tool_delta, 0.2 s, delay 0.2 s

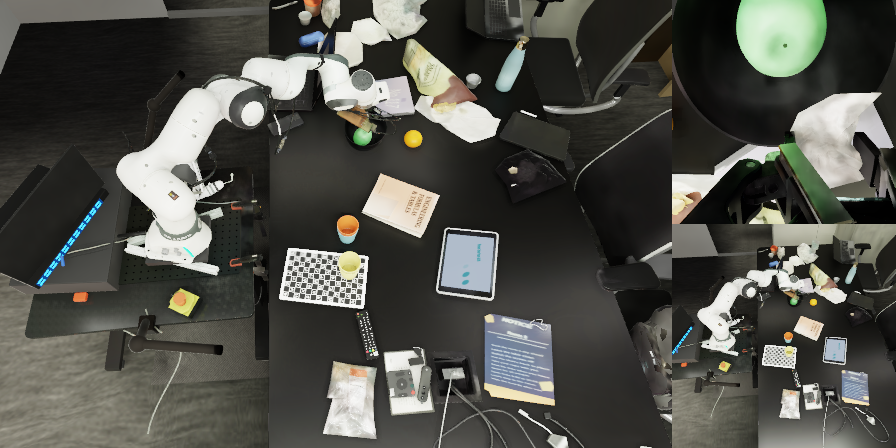R 118 1341 1195, 11 90 42, -84 -14 53, 46. Camera 1495, 0 89 46, 100 0 0

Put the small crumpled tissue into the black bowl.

R492495520500501499461
